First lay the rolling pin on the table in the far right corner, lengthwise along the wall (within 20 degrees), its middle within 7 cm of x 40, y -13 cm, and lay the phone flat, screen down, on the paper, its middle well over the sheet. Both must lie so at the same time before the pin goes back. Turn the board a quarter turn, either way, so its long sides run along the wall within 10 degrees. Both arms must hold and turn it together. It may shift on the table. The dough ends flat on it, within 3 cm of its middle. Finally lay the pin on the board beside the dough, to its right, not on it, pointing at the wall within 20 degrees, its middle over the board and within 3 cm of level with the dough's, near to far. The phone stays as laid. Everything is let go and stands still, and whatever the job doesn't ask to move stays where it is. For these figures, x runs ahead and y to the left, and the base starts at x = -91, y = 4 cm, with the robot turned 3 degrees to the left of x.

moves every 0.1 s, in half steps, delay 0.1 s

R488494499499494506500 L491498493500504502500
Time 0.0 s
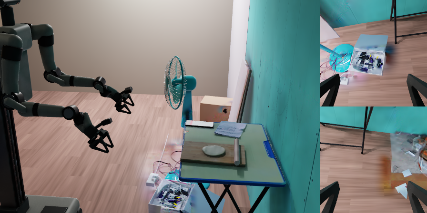C521 R443700631573565479490480403090e327646654 L459701768574567502485519403089e341647774

R476492501499486512500 L484496486500510504500
R462482500498478518500 L466496470499518506500
R450486506499472524500 L455496459497524510500
R446486504497470527500 L447498458497524512500
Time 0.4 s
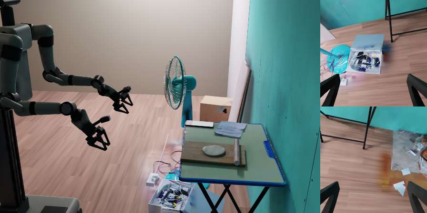C521 R438695630568572487504479402090e323644647 L454700763571570494474518405089e338647778

R444486500497470527500 L449498462499524510500
R446484502497470527500 L451496459499526510500
R446482502497470527500 L447498460499526512500
R444484500497472527500 L449494460499526512500
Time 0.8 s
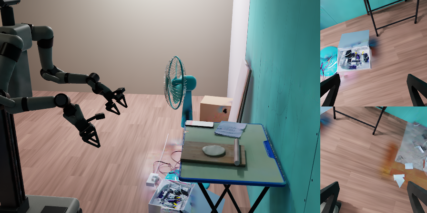C521 R427693631555584499527481406090e319636634 L444698755564575481457514411089e334645785

R449474498497472525500 L449494460497526510500
R450476500497470527500 L449496460497524510500
R448478500497470527500 L447498462499524512500
R447476496497472527500 L449496458499526512500
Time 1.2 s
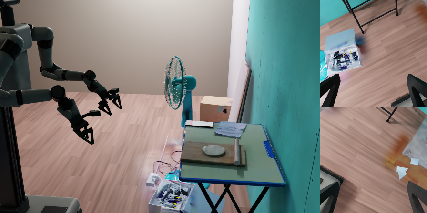C521 R418688631540591507549486414090e317625623 L434697746554578469441508420089e332643791

R449478496497474525500 L455492463499524510500
R466486498498484516500 L471494477499516506500
R472490499497486512500 L480492482498512504500
R469492508500484514500 L480494480500512504500
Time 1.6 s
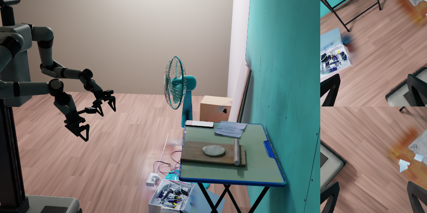C521 R411684630528595510560490420090e318614617 L427697741546581462432504427089e331640795

R470492503500486514500 L477492476498512504500
R482488500499488508500 L484492484500510504500
R484492504499490508500 L487496489500508502500
R480496504499490508500 L489496489500508502500
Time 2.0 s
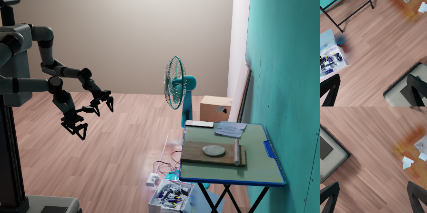C521 R407683630520597511567495426090e318608614 L423696737540582459427502432089e332639796

R482494502499490508500 L489494489500506502500
R482492500499490508500 L488494487498506502500
R482492504501490508500 L491494489498506502500
R486496502501492506500 L493496493
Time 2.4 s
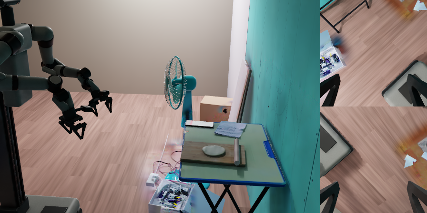C521 R404682630515598512571498429090e318605613 L421696735538582457424500434089e332638797

R492498503 L497496494
R494500505 L500496496
R494502503 L500496498
R494502503 L500496498
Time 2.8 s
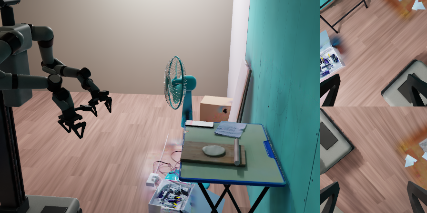C521 R404681630513598512572499431090e318603612 L421696735537582456424500435089e332638797

R494502503 L500496498
R496502502 L500498498
hold
hold
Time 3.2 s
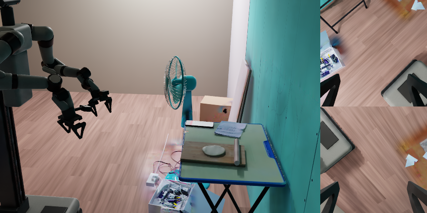C521 R403681630512598513572500431090e319603612 L421696734537582456424500436089e332638797

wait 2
B504497502
B509495504
B513493506
B516491507
B517491508
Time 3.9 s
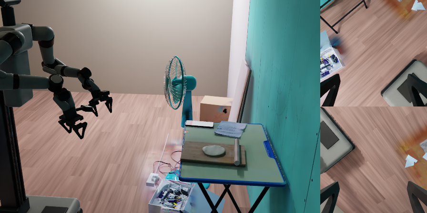C521 R405681630512598513573500432090e321603611 L422696734537582456424500435089e333638797

B517491508
B517491508
B517491508
B517491507
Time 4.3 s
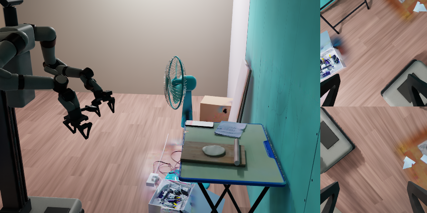C521 R411681629512598513574500433090e327603609 L426696733538582457425500434089e336638794

B517490507
B517490507
B517490508
B517491508
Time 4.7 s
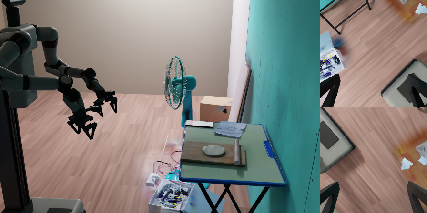C521 R416681628512598513575500434090e333603607 L430696732538582458426500433089e339638792

B517491508
B517491508
B517491507
B517490508
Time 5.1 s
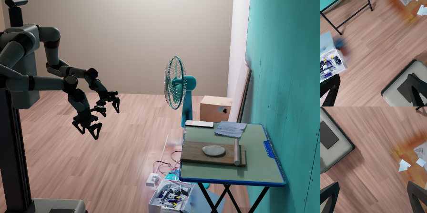C521 R422681627512598513576500436090e339603604 L434696732539582458427500431089e342638790

B517490508
B517490508
B517491508
B517491508
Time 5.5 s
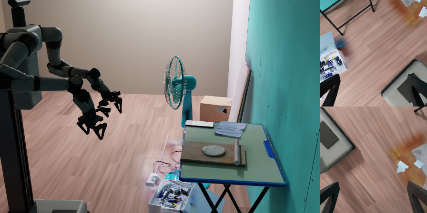C521 R427681627511598514577500437090e344603602 L437696731540582459428500430089e344638788

B517491507
B517490507
B517490507
B517490508
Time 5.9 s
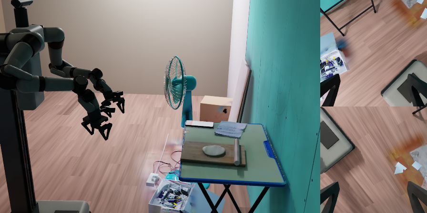C521 R432681626511598514578500438090e350603601 L441696731540582460429500429089e347638786

B517491508
B517491508
B517491508
B517490507
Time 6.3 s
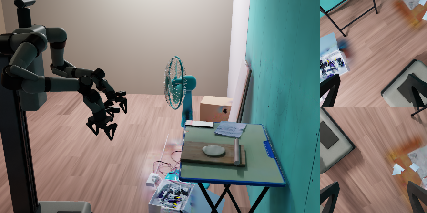C521 R439681625511598514580500439090e357603598 L445696730541582460431500428089e351638784

B517490508
B517490508
B517491508
B517491508
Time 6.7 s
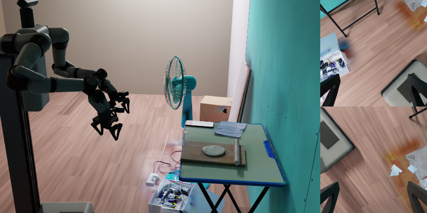C521 R444681625511598514581500441090e363603597 L449696730542582461432500427089e353638782

B517491507
B517490507
B517490508
B517490508
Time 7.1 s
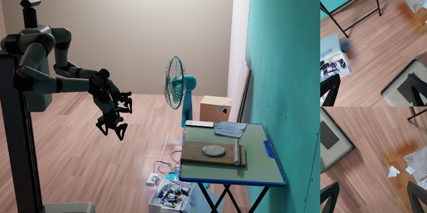C521 R449681625510598514581500442090e368603595 L452696730542582462433500426089e356638780

B517490508
B517491507
B517491507
B517491507
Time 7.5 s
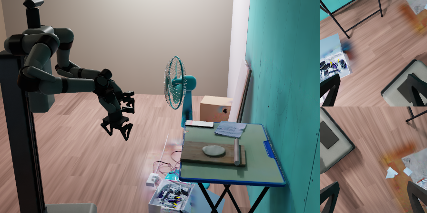C521 R455681624510598514582500443090e375603593 L457696729543582462434500424089e359638778

B517490508
B517490508
B517490508
B517491508
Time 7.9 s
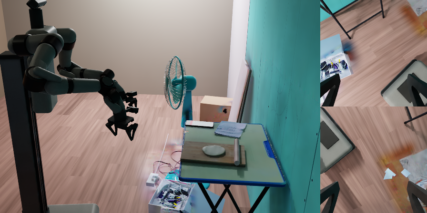C521 R461681624510598515583500445090e381603592 L461696729544582463436500423089e363638776

B517491508
B517491507
B517490507
B517490508
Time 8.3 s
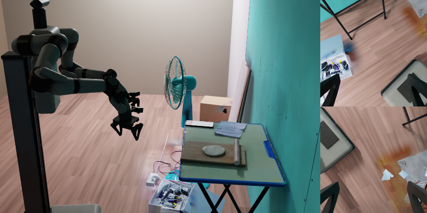C521 R466681624510598515584500446090e386603591 L464696729544582464437500422089e365638775

B517490508
B517490508
B517491508
B517491507
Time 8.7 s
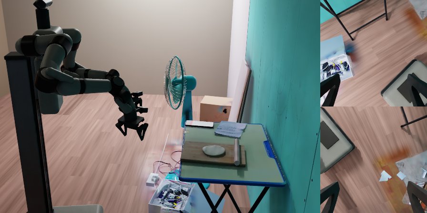C521 R472681624509598515585500448090e393603589 L468696729545582465438500421089e369638773

B517491507
B517490508
B516490508
B516490508
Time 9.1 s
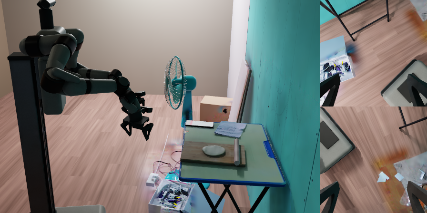C521 R478681624509598515586500449090e399603588 L472696729545582465440500420089e372638772

B516490508
B517491507
B517491507
B517491508
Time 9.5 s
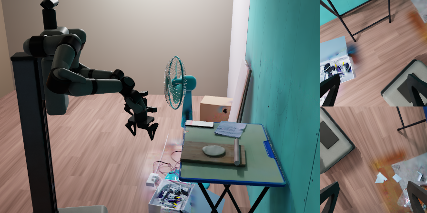C521 R483681624509598515587500450090e405603587 L476696729546582466441500419089e375638770

B517490508
B517490508
B517490508
B517490508
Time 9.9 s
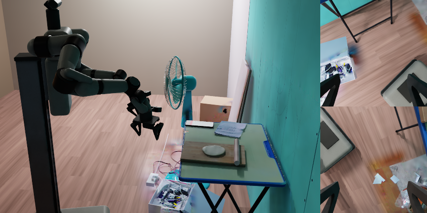C521 R488681625509598515588500452090e411603586 L479696730546582467442500418089e378638769

B517490507
B517490507
B517490508
B517491508
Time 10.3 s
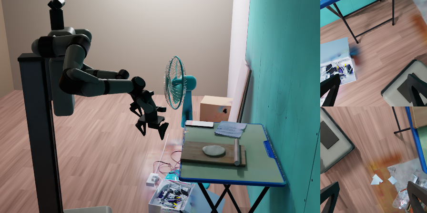C521 R493681625509598515588500453090e417603585 L483696730547582467443500418089e381638767

B517491508
B516491508
B516490507
B516490507
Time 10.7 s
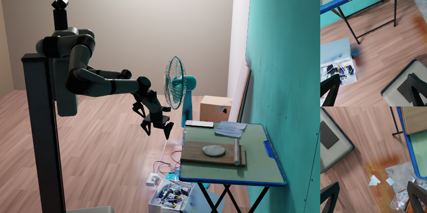C521 R500681626508598516589500455090e424603584 L487696730548582468445500416089e384638766

B517490508
B517490508
B517490508
B517490508
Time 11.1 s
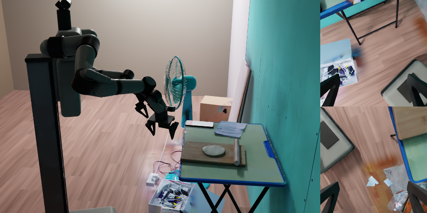C521 R504681626508598516590500456090e429603584 L491696730548582469446500416089e387638764

B517491507
B517491508
B517491508
B517490508
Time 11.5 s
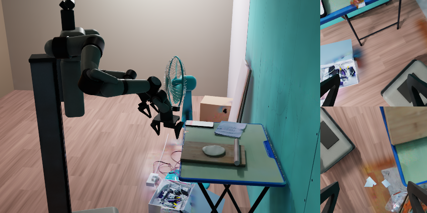C521 R510681627508598516591500458090e436603583 L494696731549582470448500415089e391638763

B516490507
B516490507
B516490507
B517490508
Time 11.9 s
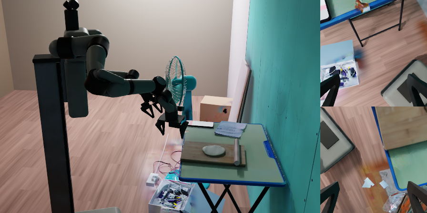C521 R516681628507598516591500459090e443603583 L499696731549582471449500414089e394638762

B517490508
B517490508
B517491508
B517491508
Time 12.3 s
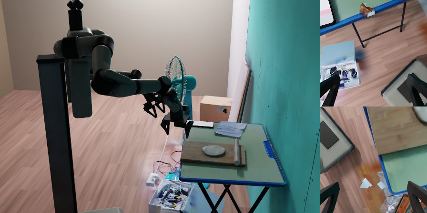C521 R522681628507598516592500461090e449603582 L502696732550582472451500413089e398638761

B517491507
B517490507
B516490508
B516490508
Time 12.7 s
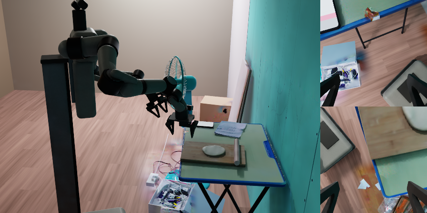C521 R527681629507598516593500462090e455603582 L506696733550582472452500412089e401638759

B516490508
B517490508
B517490507
B517490507
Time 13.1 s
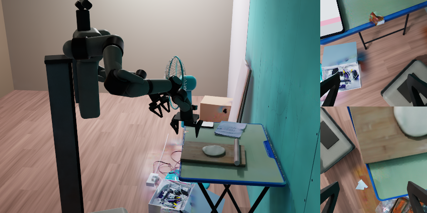C521 R532681630507598516593500464090e461603582 L509696733550582473453500412089e404638758

B517490507
B516491508
B516491508
B516491508
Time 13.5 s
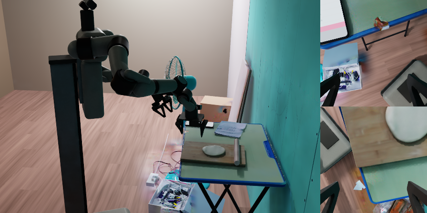C521 R537681631506598516594500465090e467603582 L513696734551582474455500411089e407638757

B517490508
B517490508
B517490507
B517490507
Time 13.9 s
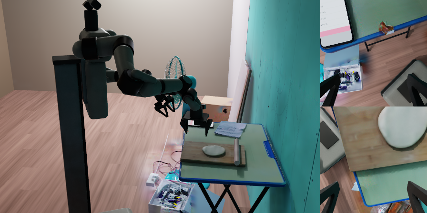C521 R543681633506598517594500467090e474603582 L517696735551582475457500410089e411638756

B516490508
B516490508
B516490508
B517490508
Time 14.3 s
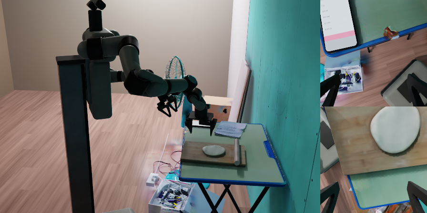C521 R549681634506598517595500469090e480603582 L521696736552582476458500409089e414638755

B517490507
B517490507
B517490508
B516491508
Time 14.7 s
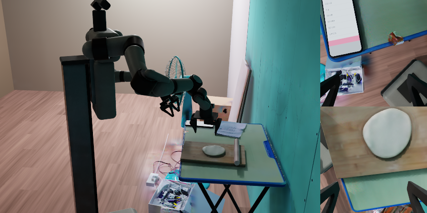C521 R554681635506598517595500470090e486603582 L524696736552582476459500409089e417638755

B516491508
B516491508
B516490507
B517490507
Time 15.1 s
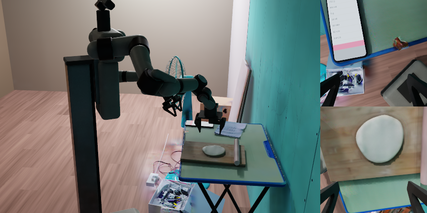C521 R559681637505598517596500472090e492603583 L528696737552582477461500408089e421638754

B517490508
B517490508
B517490508
B517490508
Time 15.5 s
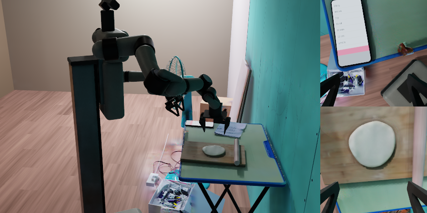C521 R565681639505598517596500473090e499603583 L532696739553582478463500407089e424638753

B516491508
B516491507
B516491507
B517491507
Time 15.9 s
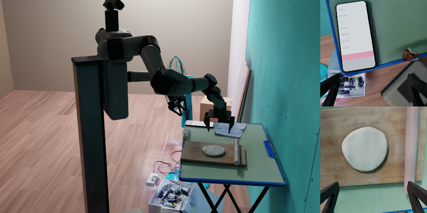C521 R570681640505598517597500475090e505603584 L536696740553582479464500407089e428638752

B517491508
B517491508
B517491508
B517491508
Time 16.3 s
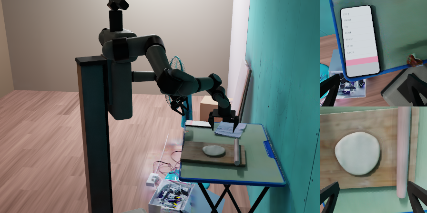C521 R575681642504598517597500477090e511603584 L539696741554582480466500406089e431638752

B517491508
B517491508
B517492507
B517492507
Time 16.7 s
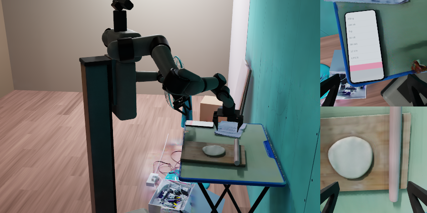C521 R580681643504598517598500478090e517603585 L543696742554582481467500406089e434638751

B518492508
B518492508
B513494505
B509496503
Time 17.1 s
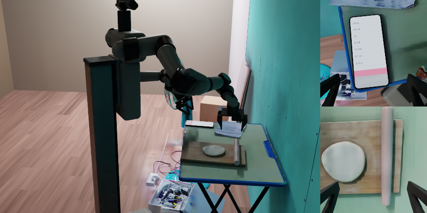C521 R585681645504598517598500480090e522603586 L546696743554582482469500405089e437638751

hold
hold
hold
hold
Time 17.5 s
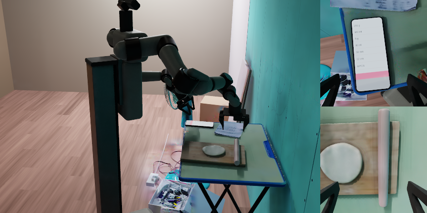C521 R587681646504598517598500480090e525603586 L547696743554582482469500405089e439638750

hold
R503508499500500500469 L507506499
R504516495500500500469 L514512498
R508536493500500500483 L530524497502494501500
R509554491 L545532493501492498500
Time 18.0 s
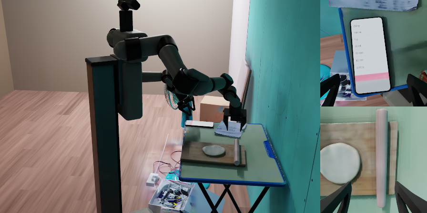C521 R589683645505598517598498480056e525605587 L550699743553583483470500405089e442639749

R511568490500498500500 L556536489501490498500
R513570491 L557538492501490498500
R505546494 L540520495499494497500
R499542497 L533516496501494498500
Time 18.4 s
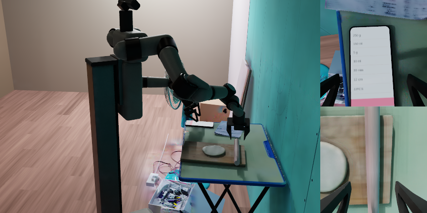C521 R592693643506598517598497481058e524610589 L558706741554583485475499403089e450642744

R504544497 L531522499503494499500
R501540494 L525520494
R498532499501498503500 L518516495
R499530502 L517518501
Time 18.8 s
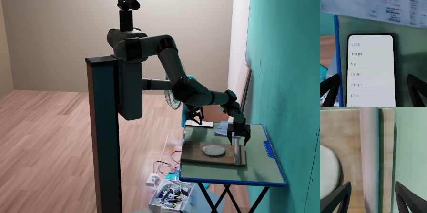C521 R594700642506598517598497482058e524614592 L563710740555583487478499402089e456644741

R494526499 L512516499
R493522501 L506512496
R496522500 L507510499
R495522497 L505512503
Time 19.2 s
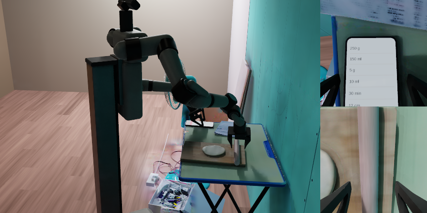C521 R594704642506598517598497482058e524616593 L564712740555583487478499402089e458644740

R493520501 L504510502
R496520500 L503508499
R494518499 L503506499
R494516499 L502506501
